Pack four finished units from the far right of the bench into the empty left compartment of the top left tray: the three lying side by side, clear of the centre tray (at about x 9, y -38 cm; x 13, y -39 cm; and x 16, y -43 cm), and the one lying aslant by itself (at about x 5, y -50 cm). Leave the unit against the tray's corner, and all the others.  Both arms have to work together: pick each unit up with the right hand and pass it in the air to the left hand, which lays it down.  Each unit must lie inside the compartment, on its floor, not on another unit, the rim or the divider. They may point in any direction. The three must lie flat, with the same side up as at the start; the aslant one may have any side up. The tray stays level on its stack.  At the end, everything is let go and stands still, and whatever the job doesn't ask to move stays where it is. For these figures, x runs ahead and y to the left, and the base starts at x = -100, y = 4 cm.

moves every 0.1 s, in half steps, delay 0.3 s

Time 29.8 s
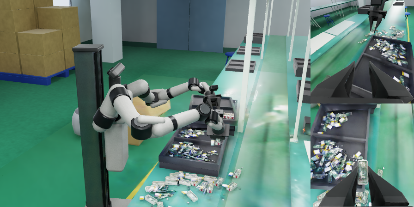C520 R574680623515579559598497479023e483637562 L580667678513545411401506489034e491671745

R512482563504488497490 L502502484500506498500
R514484575504486498490 L501504480500506498500
R508482561503486496490 L502502488
R509482555503488496490 L501502490500504500500
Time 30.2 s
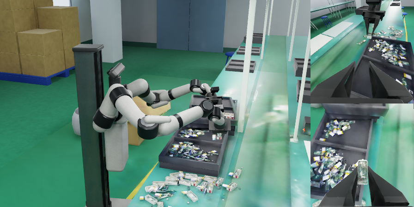C520 R576678634511578561599496487023e489639567 L581668674509544411401507493034e493671743

R511486551502488498490 L501502492
R510486549502490498490 L501502492
R504484550502488498490 L499500494
R505486536502492498490 L501500496
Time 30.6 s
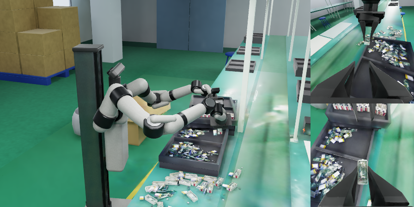C520 R579676645508577563600495494023e495640573 L581669672508544410400507495034e494671742

R505488524502494498490 L501502496
R503490522 L501502496
R503490520500496498490
R503490520500494498490 L500502498500502500500e501490504
